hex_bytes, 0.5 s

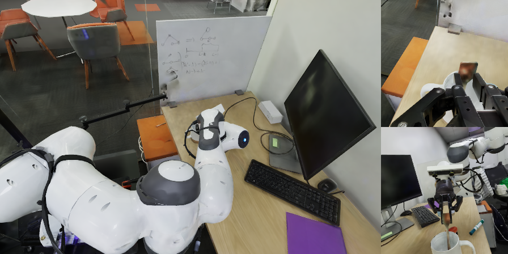R 104 722 700, -41 53 74, 83 -12 54, 22. Camera 892, 6 74 68, 100 -8 0

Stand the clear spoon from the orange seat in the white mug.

7A77F082F7F37F47F7FFF
